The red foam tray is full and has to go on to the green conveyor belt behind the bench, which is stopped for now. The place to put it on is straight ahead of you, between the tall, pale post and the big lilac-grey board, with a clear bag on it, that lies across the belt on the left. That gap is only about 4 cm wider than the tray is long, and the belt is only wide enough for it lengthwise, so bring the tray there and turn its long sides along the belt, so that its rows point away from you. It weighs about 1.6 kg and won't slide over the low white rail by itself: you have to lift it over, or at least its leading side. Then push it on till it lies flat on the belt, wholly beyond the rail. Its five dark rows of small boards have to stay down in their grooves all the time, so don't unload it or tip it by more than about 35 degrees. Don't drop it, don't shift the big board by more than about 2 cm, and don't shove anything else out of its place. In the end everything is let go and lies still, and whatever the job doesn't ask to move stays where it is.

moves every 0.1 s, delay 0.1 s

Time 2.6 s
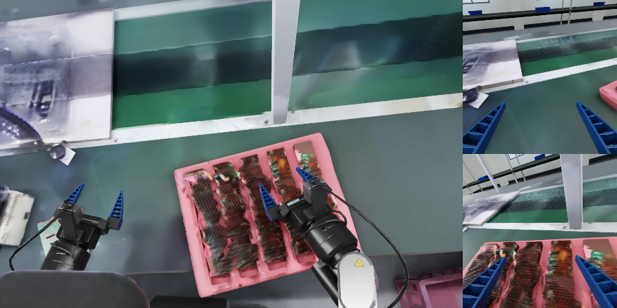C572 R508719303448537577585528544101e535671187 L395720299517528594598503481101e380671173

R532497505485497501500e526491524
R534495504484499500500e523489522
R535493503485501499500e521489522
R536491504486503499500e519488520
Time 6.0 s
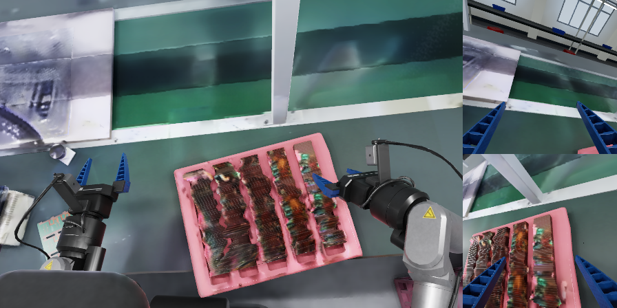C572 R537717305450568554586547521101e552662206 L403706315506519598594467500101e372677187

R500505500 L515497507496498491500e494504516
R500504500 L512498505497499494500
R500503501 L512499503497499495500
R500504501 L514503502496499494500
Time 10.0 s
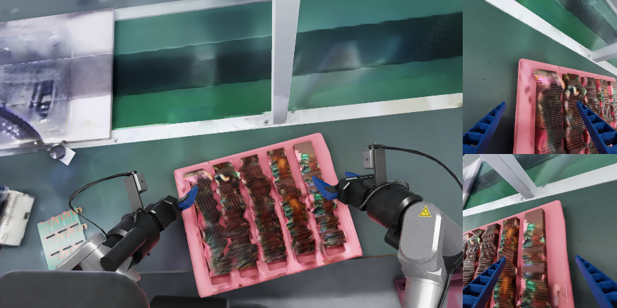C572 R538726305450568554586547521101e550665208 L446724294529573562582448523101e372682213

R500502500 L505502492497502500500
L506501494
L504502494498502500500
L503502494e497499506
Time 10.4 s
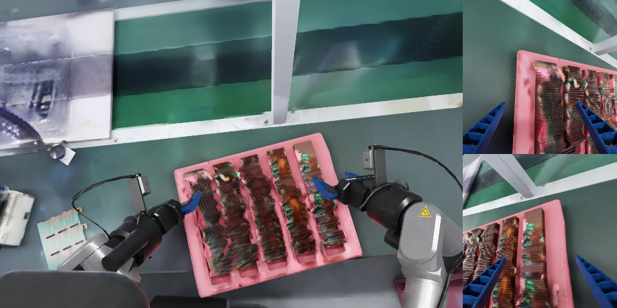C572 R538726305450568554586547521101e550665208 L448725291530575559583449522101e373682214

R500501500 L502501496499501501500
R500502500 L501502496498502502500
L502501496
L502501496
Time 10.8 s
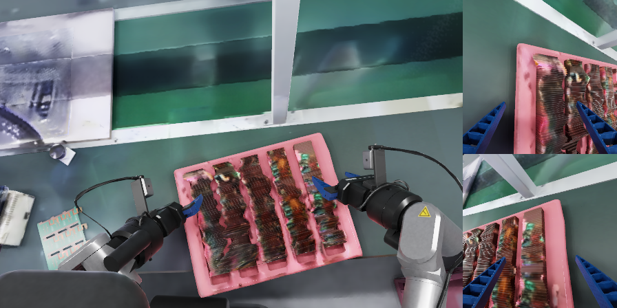C572 R538727305450568554586547521101e550665208 L448726289530577556584451522101e372682216

L502501495499501500500
L503501495498502500500
L502501495
R500501500 L501501496498501501500
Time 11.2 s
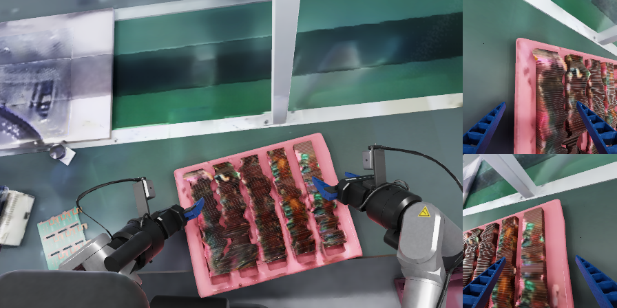C572 R538727305450568554586547521101e550665208 L449727288531578554585451521101e372682216

L501502495
L503500497499501500500
R500501500 L503501496499501500500
L502501497
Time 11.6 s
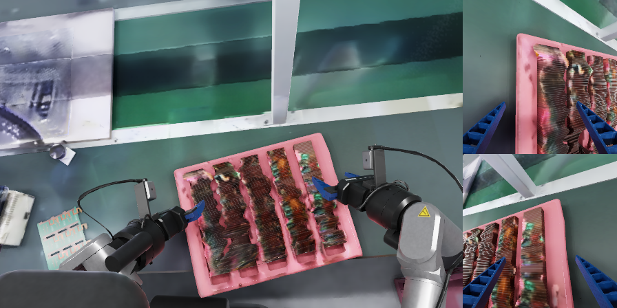C572 R538727305450568554586547521101e550665208 L449727286531579552585453522101e372682216

L502500498e498499505
Le498499505
hold
hold
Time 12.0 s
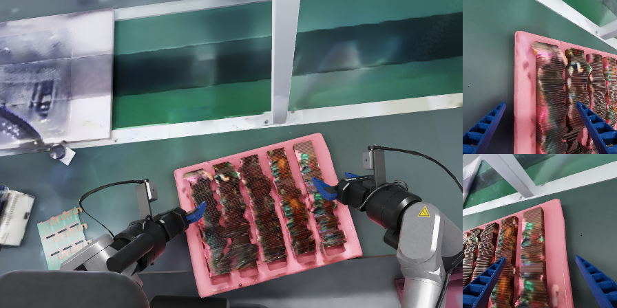C572 R538727305450568554586547521101e550665209 L450727286531579552585452521101e372682217

hold
R500502500 L500502500
R499504501 L500504500499501501500
R498509500 L501509501
R497512500 L502513502
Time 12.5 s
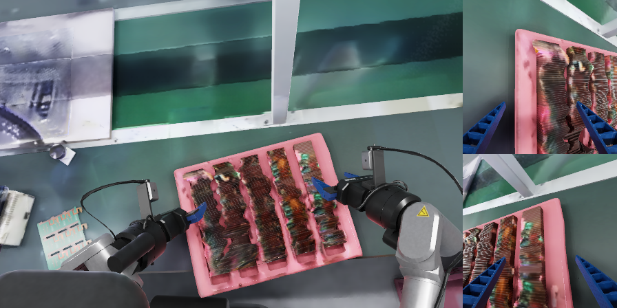C572 R538729305450568554586547521101e549666209 L450729285531580551586453521101e372682217

R498508499 L502509500
R498508500 L503508500
R498512500 L504511501
R497510499 L503509500
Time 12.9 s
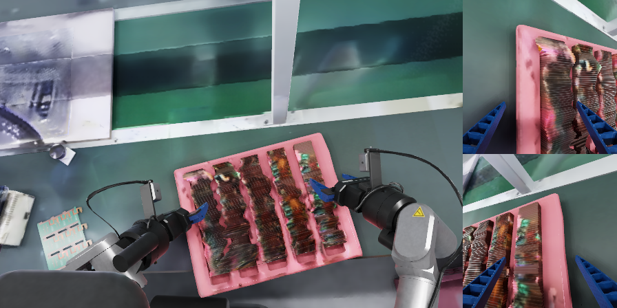C572 R537733305450568554586547522101e548667210 L451733286531580551586454521101e373682217

R496507499 L504507500
R495508499 L507508501
R496506499 L505506501
R496502499 L506501501
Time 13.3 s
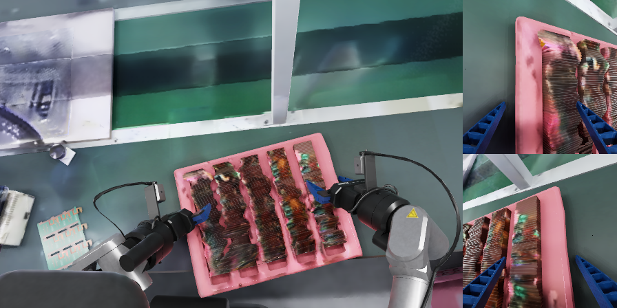C572 R536736305450568554586547521101e546668210 L452737286531581551586454521101e374683217

R494499499 L509499503
R492498497 L510497502e504500510
R492498496 L509496502e503500511
R493498497 L506497502
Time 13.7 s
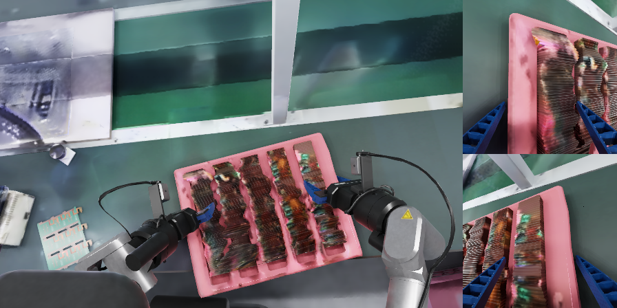C572 R534736305451568554586546521101e546669209 L454737286530581551586454522102e376683219

R491498497 L508495502
R489497497 L510494503
R488497497 L511494503
R486496497500498503500 L514492503
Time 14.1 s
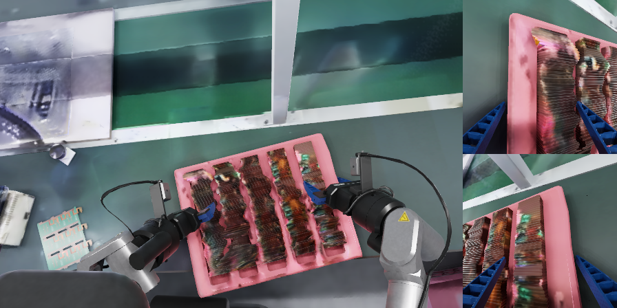C572 R534736304452569555587545520101e546669207 L454737287528582550587456522102e376683221

R484495496500498503500 L516490504501501497500e504499512
R483492496500498503500 L516487504502501497500e502499514
R482491496499498503500 L517483503502502496500
R483490497499498503500 L518480503502502495500
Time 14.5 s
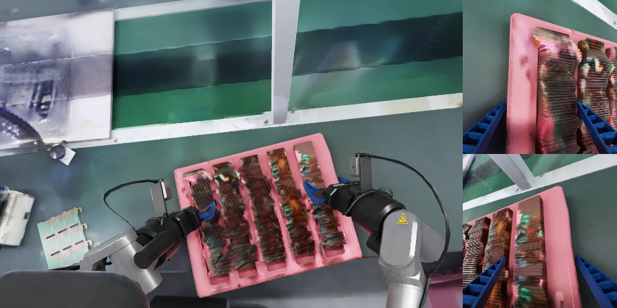C572 R534734304453569555588544519101e546669206 L454737287526583550588459524102e377683224

R484489497500497503500 L519478503503502494500
R485491497500497504500 L519479503503502494500
R485493497499497504500 L519481503503502494500e501498510
R484495497499497504500 L518484503502502495500e501498510
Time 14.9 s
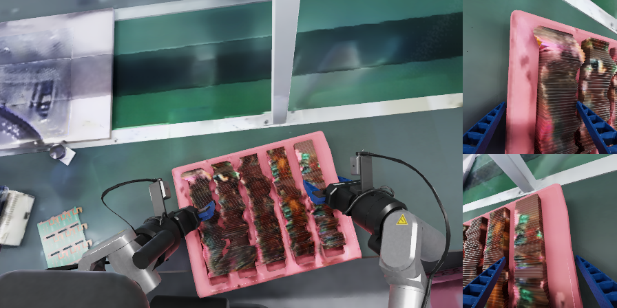C572 R534732304453569555588544519101e546668205 L454735287525583550588459524102e377683225

R484495497500497503500 L518485502502503495500
R484496498500497503500 L518486502503503494500
R484497498499497504500 L518487503503502494500
R484498497499497504500 L518487503502502494500
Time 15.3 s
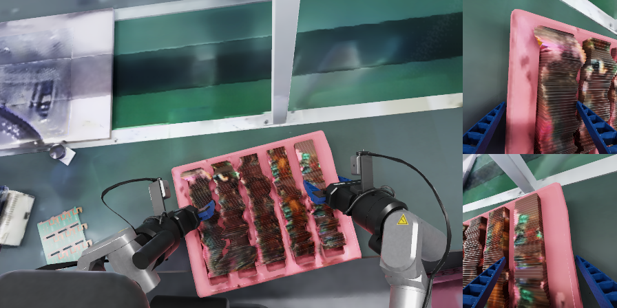C572 R534731304453569555588544519101e547668204 L454734287525583550588459524102e376682226

R484497497500497504500 L519487502502502494500
R484497497500497504500 L518487502502502495500
R484497498499498504500 L518487502503502495500
R484497498499498504500 L519487502503502495500
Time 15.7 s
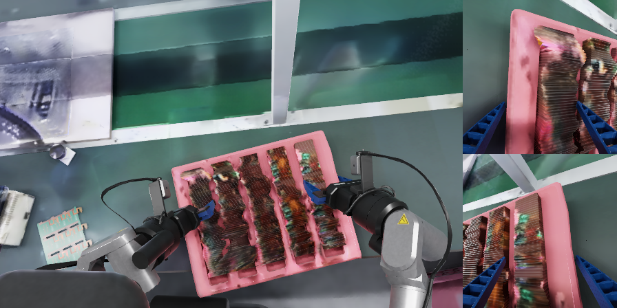C572 R534731304453569555588544520101e547668205 L454734287525583550588459524102e376682226

R484498498500497503500 L519487502502502494500
R484497498500497503500 L519487502502502494500
R484497498500498503500 L519487502502502494500
R481497498500498503500 L516487503502502494500
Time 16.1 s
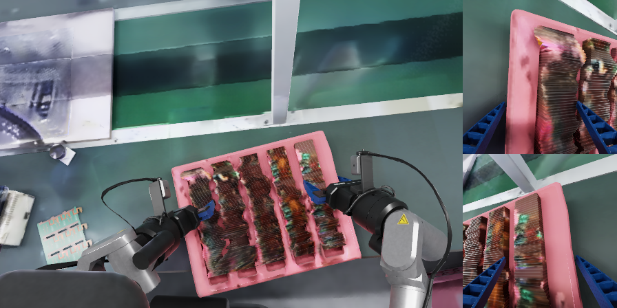C572 R534731304453569555588544519101e547668205 L454734287525583550588459524102e376682227

R479498498499498504500 L513487504502503494500
R474498498499498504500 L508487506502503494500
R470498498500498504500 L504487508503503495500
R469498498500498504500 L503487509503503495500
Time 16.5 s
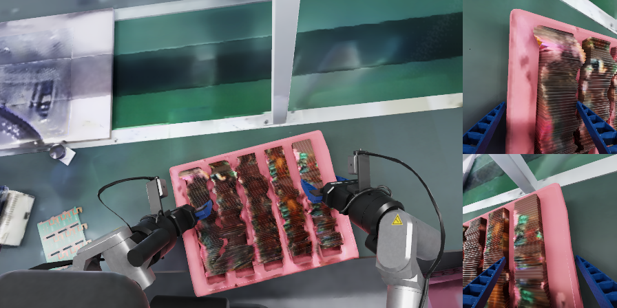C572 R531731304454569556588544518101e546668204 L451734288526583549588459523102e373681227

R470499497499498504500 L504487508502503494500
R470498498499498503500 L504486508503503494500
R469498498500499503500 L503486509503503495500
R469497498500499504500 L504487508502503495500
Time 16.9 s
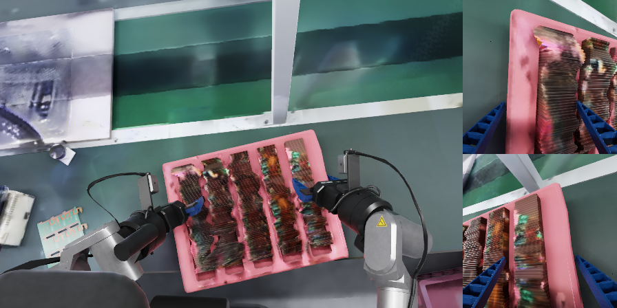C572 R526731305455569557589543516101e544669203 L446734290527583549588459521102e368679227

R469498497499498504500 L504487508503503495500
R470497498500498504500 L504486509503503494500
R469497499500499504500 L503487508502503494500
R469498498499499504500 L504487508503503495500
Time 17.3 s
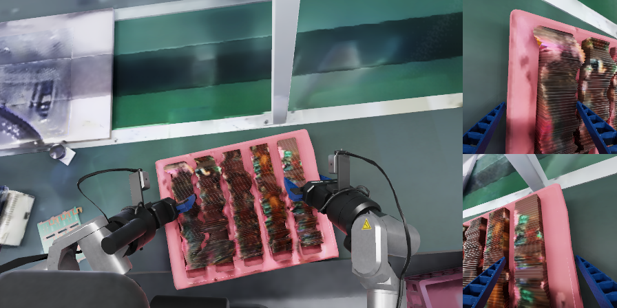C572 R521731305456569558589544515101e542671201 L441734292528583548589459520102e363677228

R469497498500498504500 L504487508503503495500
R469497498500498504500 L504487508502504494500
R468497498500499504500 L503487508502504495500
R469496499500499504500 L504487509503503495500
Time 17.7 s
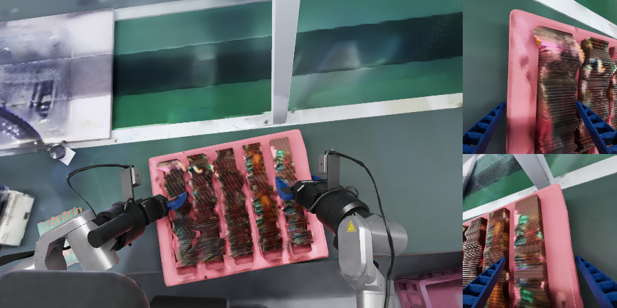C572 R516731306457569559589544513101e540672201 L435734294529583547589459518102e357673228

R470496499500498504500 L505487509503503494500
R469496499500498504500 L504488508503503494500
R467495499500499504500 L503489508502503495500
R468494499500499504500 L504489507502503495500
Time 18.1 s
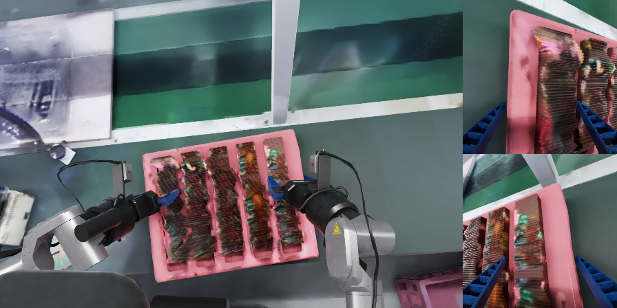C572 R511732306459569559589544511101e537674200 L430733296531583547589458516102e353670229

R468495499500498504500 L504488509503503495500
R468496499500498504500 L503488509503503495500
R467495500500498504500 L502488509502502495500
R468494500500499504500 L504488508502502495500
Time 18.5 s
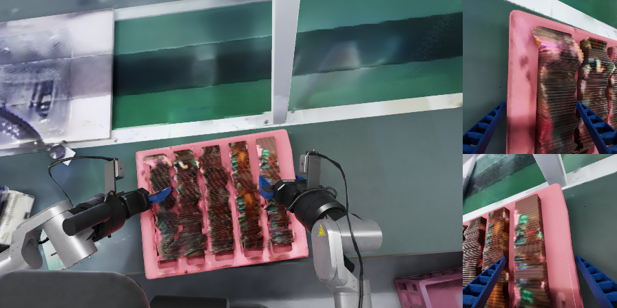C572 R506732306460570560590544509101e534676200 L425733298532583546590458514102e349667229

R469494500501499504500 L504488509503503495500
R468494500501498504500 L503488509503503495500
R467494499500499504500 L502488510502503495500
R469494500500499504500 L504489509502503495500
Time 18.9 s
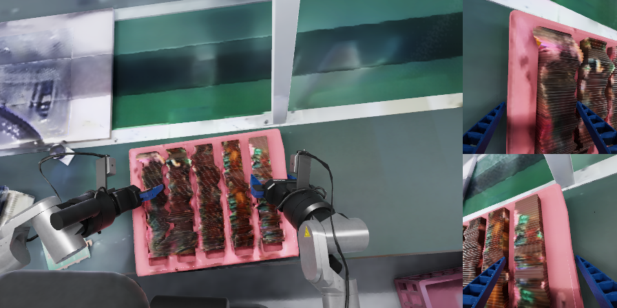C572 R501732307461570561590543508101e530678200 L419733299533583545590458512102e345663229

R469493502501498505500 L504488511503502495500
R469493503501498504500 L505488511503502495500
R468493504501498504500 L504488512503503495500
R470493504501498504500 L506488511503502495500
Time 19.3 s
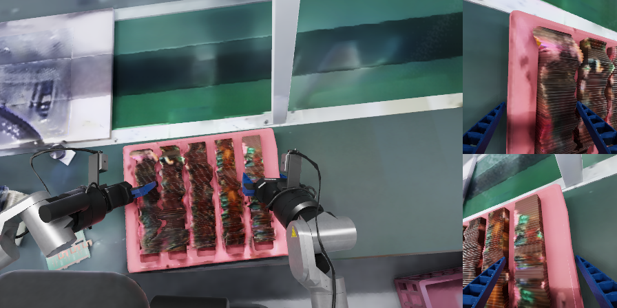C572 R496732308462570561590543506101e526679201 L414733302534583544590458511102e342659230

R472493506500498504500 L507488514503501495500
R473493509500498504500 L509488516502502495500
R472493511501498505500e499502513 L508488518503502495500
R475493508501498504500e502500510 L510488514503502495500
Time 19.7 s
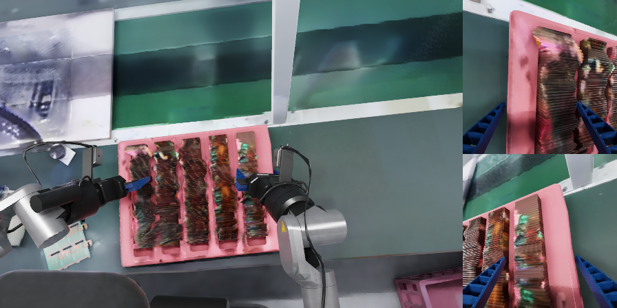C572 R492732311462569561590544505101e524680204 L410733306534583544590458510102e340656232

R477494508501497503500 L513488513502502495500
R478494512501497504500 L514488517502501495500
R479493514501498504500 L515488520503501495500
R480492512501498504500 L516489517503502495500
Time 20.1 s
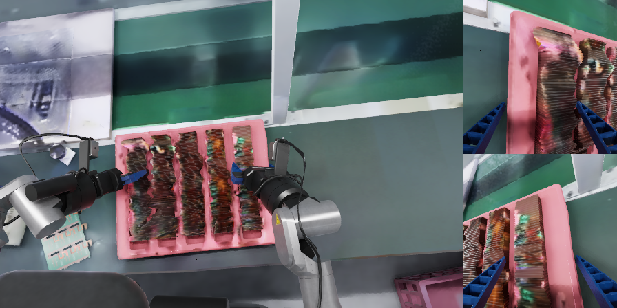C572 R489732316462569561590544506101e524681208 L408733311534583544590458510102e340655235

R481493512500498503500 L517489516503502495500
R481494513500498503500 L518489517502501495500
R481493515501498503500e503498517 L518489519502501495500
R482493514501498504500e504497516 L518489518503502495500
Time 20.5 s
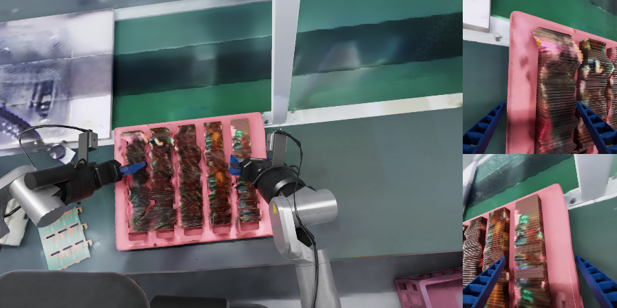C572 R488732321462570561590544505101e524681214 L407733316533583544590458510102e342654239

R483493514501497503500 L519489517503502494500
R483493514501497503500 L519489518502501494500
R482492515502498503500 L519489519502501495500
R483492514501498503500 L519488518503502495500
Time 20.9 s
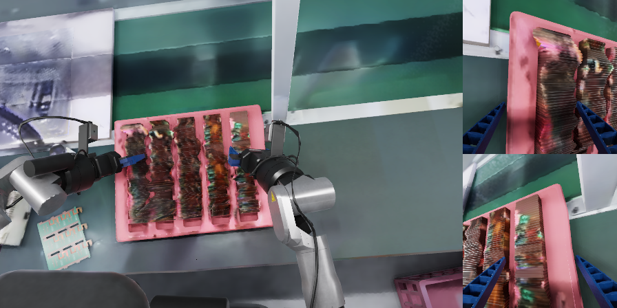C572 R488732327462570561590544506101e525680220 L406733322534583544590458510102e343654242

R482493514501498504500 L518489517502502495500
R482493515501498504500 L518490518502501495500
R483493514501498503500 L518490518503501495500
R483492510501498503500 L518490514503501495500
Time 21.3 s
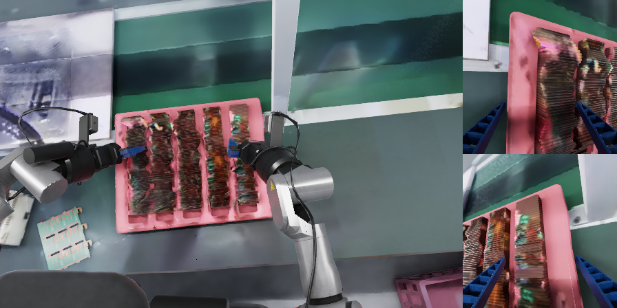C572 R487732332462570561590544506101e524679225 L406733327534583544590458510102e346654246

R484495508501498504500 L517492512502501496500
R485498508501498504500 L516494512502502496500
R486496506501498503500 L517492510502501495500
R488496503501499503500 L515493506502501495500
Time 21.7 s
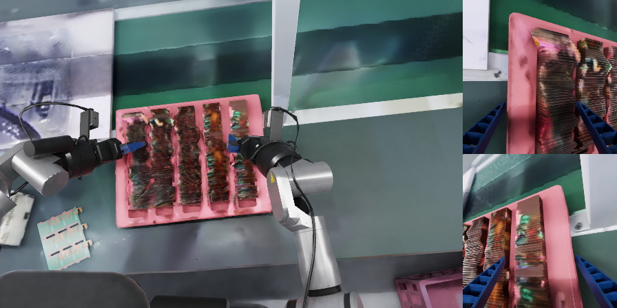C572 R487733335461569561589545506101e524678228 L405734330534583544590458510102e347654248

R490498502501499503500 L513495505502501496500
R490498501501499503500e504498502 L512495504502501496500
R492497501e505498502 L510495503502501496500
R494497500 L508495503502501496500
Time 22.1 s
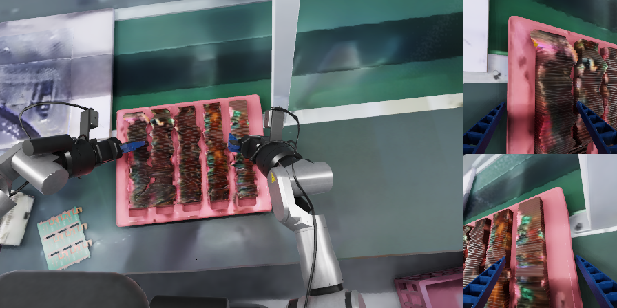C572 R487734336460569561589546506101e524678229 L405735330536582544590457509102e347654248

R496498500 L507496503502501497500
R497498500 L506497503
R498499500 L504497502
R500500500 L503497502
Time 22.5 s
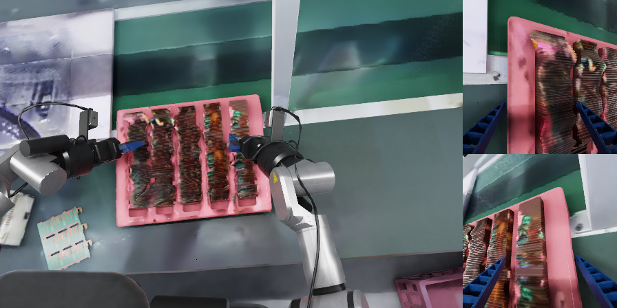C572 R487734336459568561588547507101e526678229 L405735331537581545589455508102e347654248

R501500500 L501498502
R502500500 L499498502
R503501499 L498499501
R505501499 L497499501
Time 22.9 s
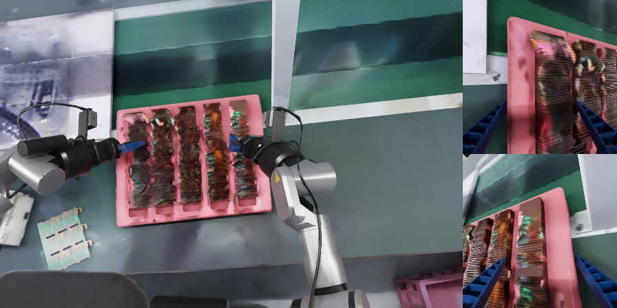C572 R487734336458567561588547508101e526677229 L405735331539581545588454507102e347654247

R506502499 L495500501
R507502499 L495501501
R506502499 L495501501
R505502500 L496501501
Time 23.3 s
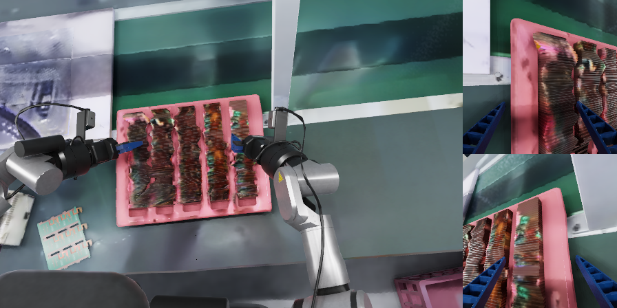C572 R489734336458567561588547508101e527677229 L404735331539580545588454507102e346654247

R505502499 L496500501
R504500500 L497500501
R503500500 L498499501
hold
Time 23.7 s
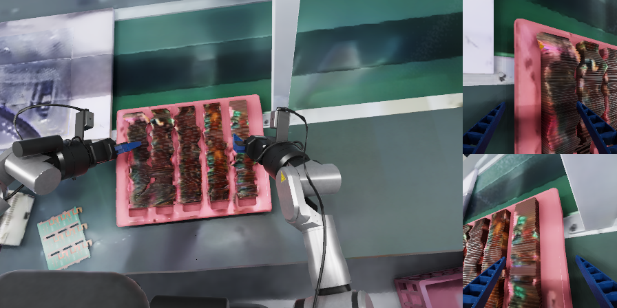C572 R490735336458567561588547508101e527677229 L403735331539580545588454507102e346654246

hold
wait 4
R500500494500501500500 L500500495501500500500
R501500490501501499500 L501500490503499500500
R501500487 L501501486504498501500
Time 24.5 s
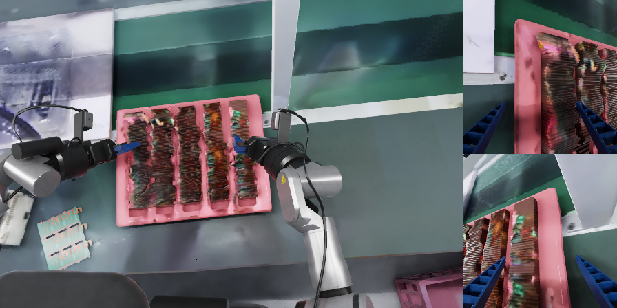C572 R490735334459567562588547507101e528677227 L403735330539580547588453507102e345654245

R500500486501501500500 L501500485504498501500
R500500486 L501500485504499501500
R500499486501501500500 L501500485504499501500
R501499487 L501500485503498500500
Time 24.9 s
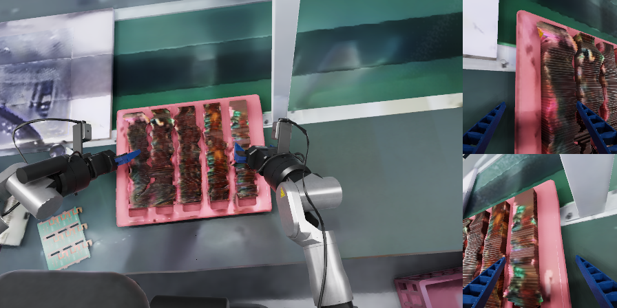C572 R491735329460567563588546507101e528678221 L403734324536577553589454506102e342656238

R501499487502500500500 L501500485503498500500
R501499487 L502501485504498501500
R501500486501501500500 L503501484504498500500
R502499487 L503501484503498500500
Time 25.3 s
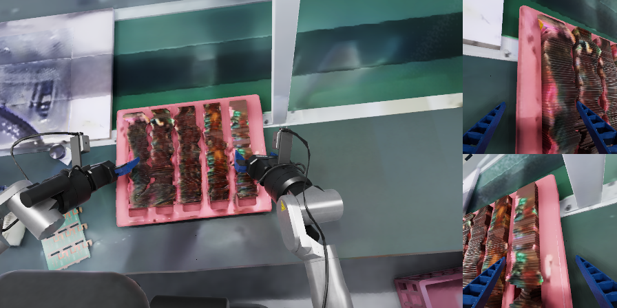C572 R491734323461566564588546507101e529679214 L403734318534574558589454506102e341659229

R501499486501501500500 L502500485503498500500
R501499487 L503500485504498500500
R500500489501500500500 L502501488503498501500
R500499490502501500500 L503501487502498500500
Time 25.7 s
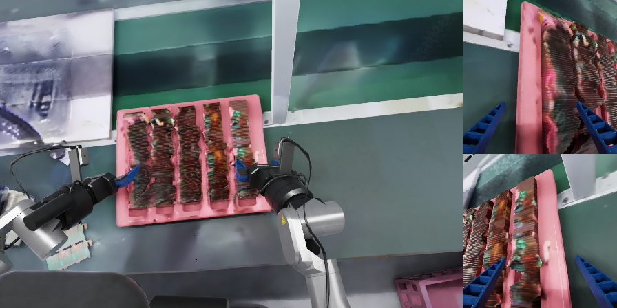C572 R492734318461565565589546507101e529679208 L403734313531571563589455506102e342663220

R501499487 L502500487503498500500
R500500486 L502501485503498500500
R501499487501500500500 L502500485504498500500
R501499487502501499500 L502500485504498500500
